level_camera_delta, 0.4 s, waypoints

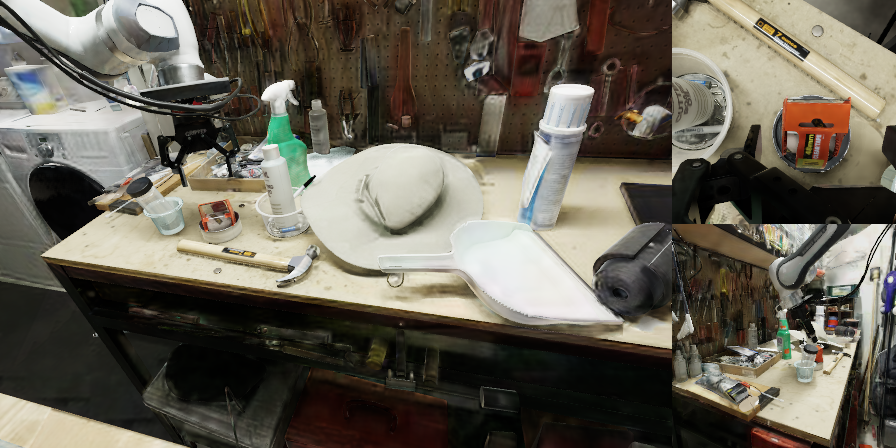R -281 310 635, 13 90 -42, -96 2 -27, 87. Camera 433, -4 56 83, 100 8 0

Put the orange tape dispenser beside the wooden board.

R502565483500504502501
